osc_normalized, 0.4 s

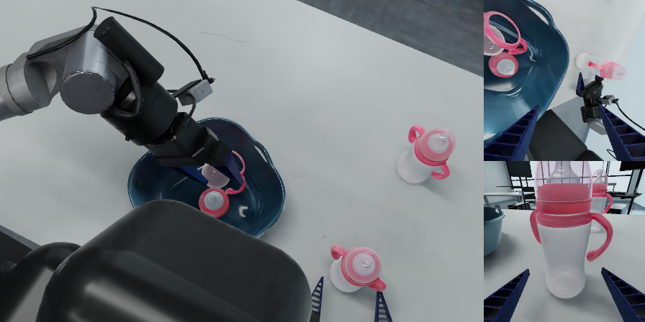R 248 -204 53, 96 27 -12, 27 -96 0, 102. L 289 72 213, -1 -67 -74, 14 -74 66, 81. Camera 90 -62 1037, 28 14 -95, 44 -90 0

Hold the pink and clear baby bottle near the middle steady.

[0.061, 0.021, -0.007, 0.000, 0.000, 0.000, -1.00, 0.000, 0.000, 0.000, 0.000, 0.000, 0.000, -0.55]
